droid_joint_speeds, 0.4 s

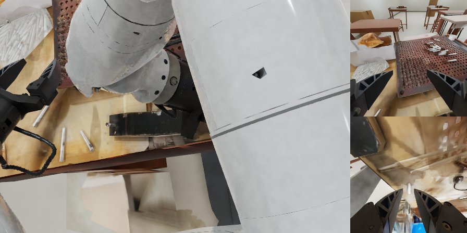R joints 7 -97 -43 -92 159 59 -43, 230 -16 31, -19 -36 -91, 89 -45 -1, 26. L joints 117 -83 -125 -134 9 49 -55, 356 312 145, 78 -20 -59, -26 -97 0, 90. Camera 110 -236 709, 16 45 -88, -13 -88 -47

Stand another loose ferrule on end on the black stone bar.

[0.01, -0.01, -0.01, 0.01, -0.01, 0.00, 0.02, 0.70, 0.00, 0.00, 0.00, 0.00, 0.00, 0.00, 0.00, 0.00]
